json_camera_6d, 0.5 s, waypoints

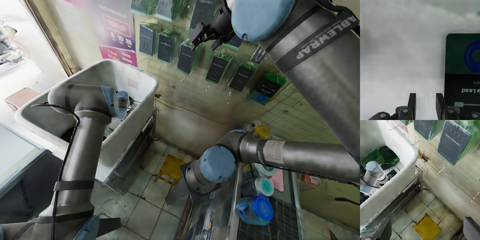R 85 -272 503, -36 13 92, 90 -21 38, 88. L -451 12 1158, -18 59 79, 41 -68 60, 28. Camera 663, 19 -58 -80
{"right": {"position": [0.085, -0.272, 0.503], "rotation": [-0.249, -0.968, 0.043, 0.898, -0.214, 0.384], "gripper": 0.088}, "left": {"position": [-0.451, 0.012, 1.158], "rotation": [-0.893, -0.434, 0.119, 0.413, -0.684, 0.601], "gripper": 0.028}}

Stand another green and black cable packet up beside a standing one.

{"right": {"position": [0.085, -0.272, 0.503], "rotation": [-0.248, -0.968, 0.042, 0.898, -0.214, 0.384], "gripper": 0.088}, "left": {"position": [-0.456, 0.014, 1.156], "rotation": [-0.894, -0.434, 0.116, 0.412, -0.687, 0.599], "gripper": 0.028}}
